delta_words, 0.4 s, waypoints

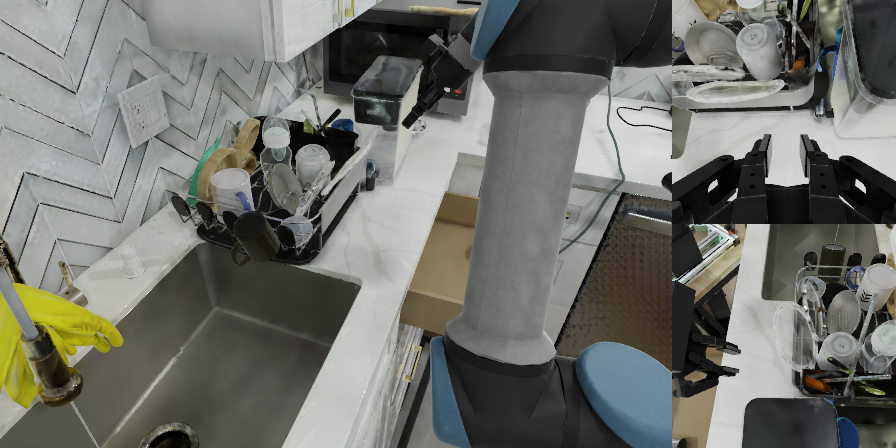R 169 416 953, -55 83 6, 34 16 93, 26. Camera 652, 0 60 80, 100 0 0

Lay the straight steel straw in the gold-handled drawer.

R left 120 up 46 away 35 tipaway 1 cw 1 tipleft 11 close 8
